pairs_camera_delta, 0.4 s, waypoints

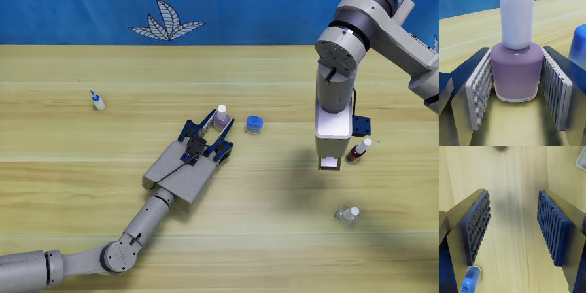R 185 0 697, 21 29 93, -9 96 -28, 35. L 1 -48 811, 47 -67 57, 86 48 -15, 31. Camera 777, 2 -33 -95

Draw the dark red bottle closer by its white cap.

R: position x=-2 y=-23 z=-8 rotation rx=-0.1 ry=+4.4 rz=-1.4 grip=+1 | L: position x=-1 y=+2 z=+3 rotation rx=-0.7 ry=-0.2 rz=+0.0 grip=-18
